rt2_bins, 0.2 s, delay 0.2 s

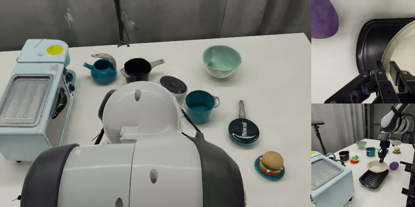R 449 -16 102, 2 25 -97, 9 96 25, 15. Camera -26 -22 938, 63 -5 -77, -8 -100 -1

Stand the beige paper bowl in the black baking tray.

0 129 132 127 128 128 128 255
